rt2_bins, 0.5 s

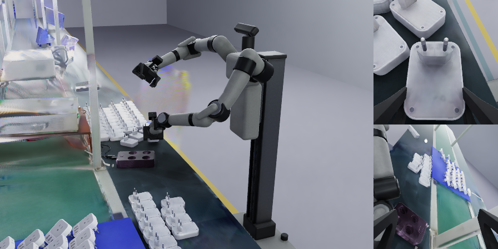R 441 -159 355, 16 97 -19, 75 1 66, 89. L 413 -199 32, -17 -73 -66, -97 24 0, 56. Camera 921 1695 819, -32 -88 -34, -94 35 0

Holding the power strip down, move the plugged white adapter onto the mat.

0 128 128 128 128 128 128 1 128 128 119 128 128 128 212
